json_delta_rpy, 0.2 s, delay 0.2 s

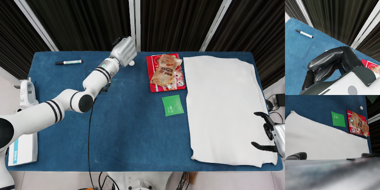R 329 -402 203, 39 63 -68, 85 4 53, 100, tips -30 73 137, -36 156 139, -42 82 97, -58 80 89, -63 82 58. L 636 96 225, 54 36 -76, 52 -85 -4, 21, tips 7 94 118, 23 112 142, 29 81 92, 42 78 76, 60 72 74. Camera 190 -3 854, 38 0 -93, 1 -100 0

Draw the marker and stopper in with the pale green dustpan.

{"left": {"position": {"x": 9.7, "y": -12.4, "z": -7.4}, "rotation": {"roll": 4.1, "pitch": 0.5, "yaw": -2.9}, "grip": 0.00}}
